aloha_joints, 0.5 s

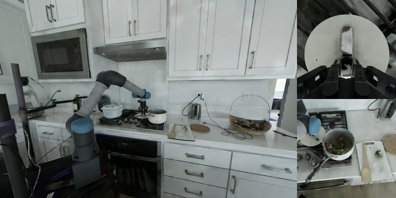R joints -160 -54 81 -117 -90 -66, 614 365 84, 0 0 -100, 100 -6 0, 20. Camera 64 -729 465, 49 86 -16, 87 -50 -1
[-2.794, -0.938, 1.406, -2.038, -1.569, -1.159, 0.23]

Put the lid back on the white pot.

[-2.794, -0.961, 1.378, -1.987, -1.569, -1.159, 0.00]
